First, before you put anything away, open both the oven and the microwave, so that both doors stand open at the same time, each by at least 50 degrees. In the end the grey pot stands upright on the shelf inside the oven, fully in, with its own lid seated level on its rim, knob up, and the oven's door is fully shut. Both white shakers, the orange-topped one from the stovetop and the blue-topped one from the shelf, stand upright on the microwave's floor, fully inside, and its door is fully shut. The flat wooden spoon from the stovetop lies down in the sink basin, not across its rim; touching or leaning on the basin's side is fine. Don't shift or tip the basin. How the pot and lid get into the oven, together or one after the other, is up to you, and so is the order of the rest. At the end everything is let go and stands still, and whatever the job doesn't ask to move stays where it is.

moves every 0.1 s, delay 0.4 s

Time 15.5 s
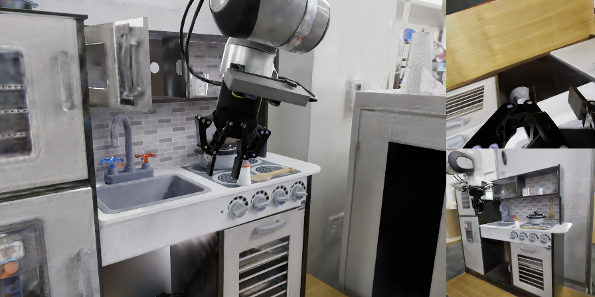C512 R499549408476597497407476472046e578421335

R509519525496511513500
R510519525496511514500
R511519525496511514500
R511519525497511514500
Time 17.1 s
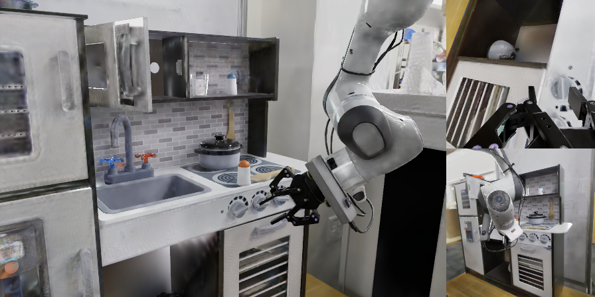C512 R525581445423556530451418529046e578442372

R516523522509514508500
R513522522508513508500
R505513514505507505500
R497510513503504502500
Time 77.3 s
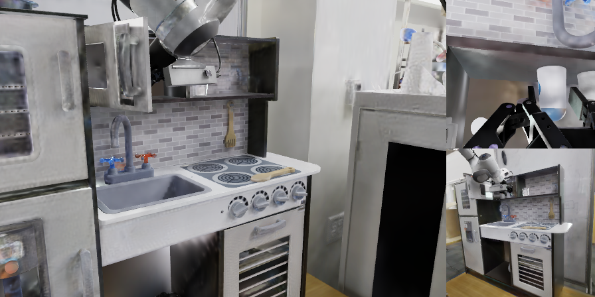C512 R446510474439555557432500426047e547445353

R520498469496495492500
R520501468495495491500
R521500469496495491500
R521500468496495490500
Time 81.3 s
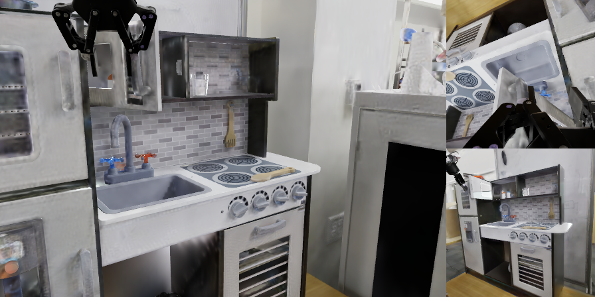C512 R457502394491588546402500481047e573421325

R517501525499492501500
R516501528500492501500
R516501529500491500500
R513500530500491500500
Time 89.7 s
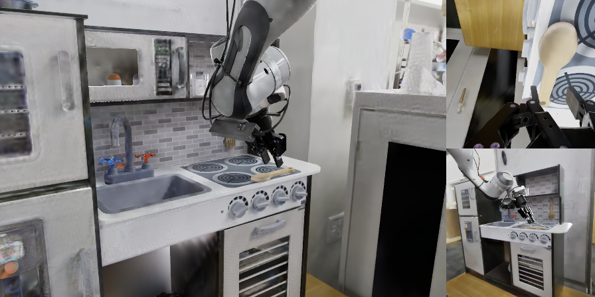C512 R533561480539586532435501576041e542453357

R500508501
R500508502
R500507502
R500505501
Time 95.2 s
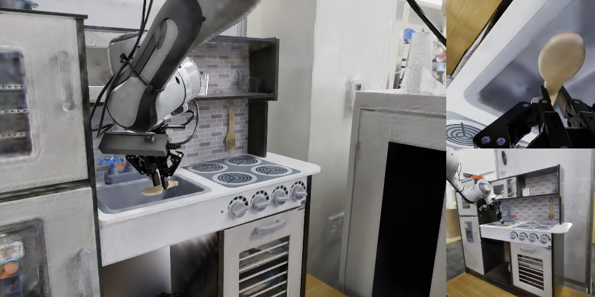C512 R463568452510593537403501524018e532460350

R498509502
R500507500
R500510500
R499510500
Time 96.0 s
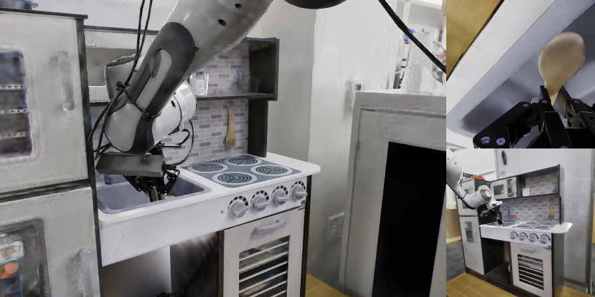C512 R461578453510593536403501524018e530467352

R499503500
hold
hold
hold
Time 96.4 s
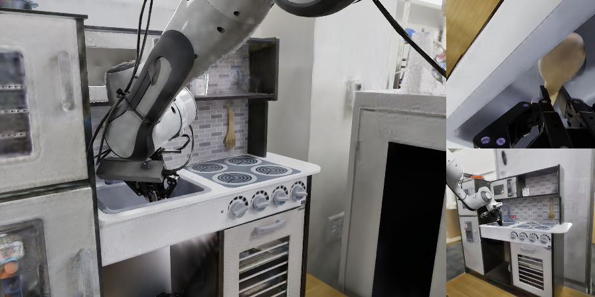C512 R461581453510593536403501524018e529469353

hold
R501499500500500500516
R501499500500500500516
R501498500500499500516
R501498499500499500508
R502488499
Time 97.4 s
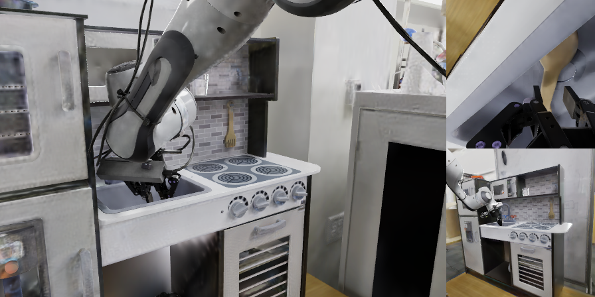C512 R461580453509593536403501524034e530468353

R512474489
R513476485
R514477483
R514478482
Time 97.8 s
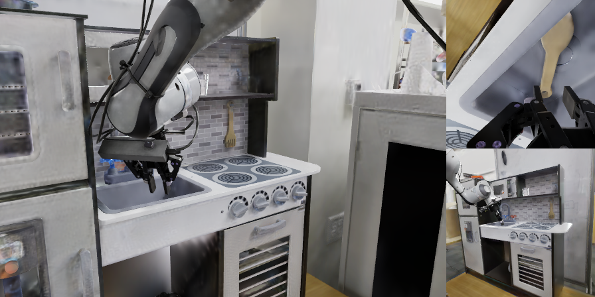C512 R463569452509593536403500524033e533460350

R514477482
R513478484
R513480484
R508490491
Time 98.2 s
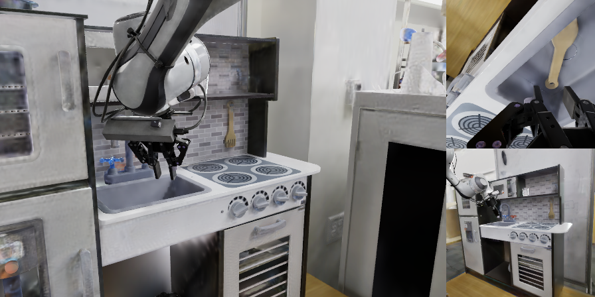C512 R468558445509593536403500524033e537450344

R503497497
R500502502
R500501502
R499499502
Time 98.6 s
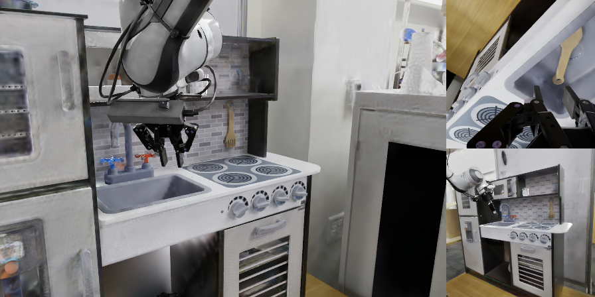C512 R472550439509593536403500523033e543441339

hold
hold
hold
hold
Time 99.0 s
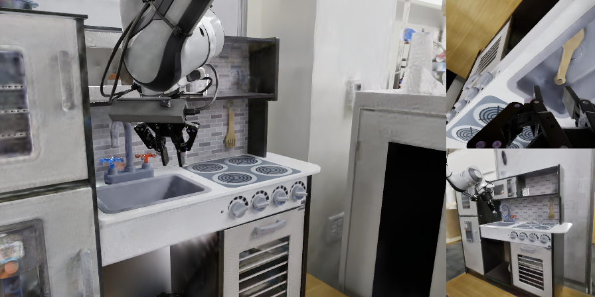C512 R473550439509593536403500524033e544440339

hold
hold
hold
hold
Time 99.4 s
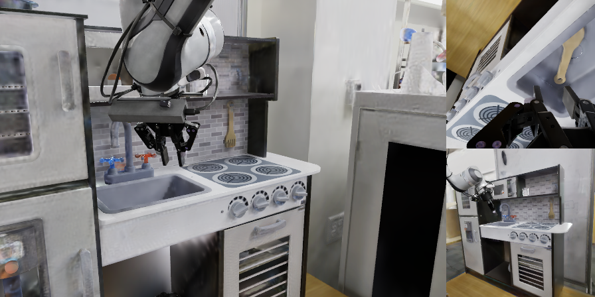C512 R473550439509593537403500524033e543440339

hold
hold
hold
hold
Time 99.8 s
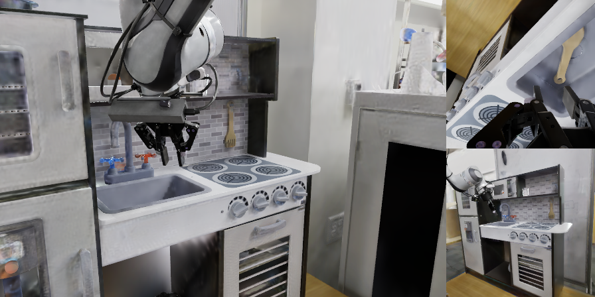C512 R473550439509593537403500524033e543440339

hold
hold
hold
hold
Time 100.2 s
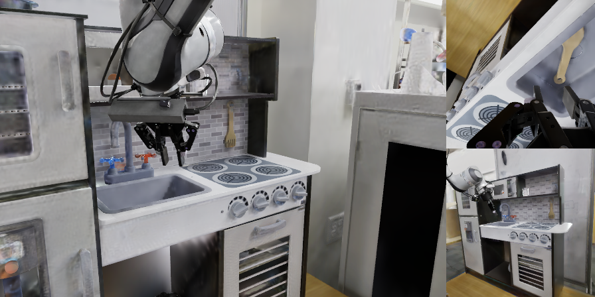C512 R473550439509593537403500524033e543440339

done
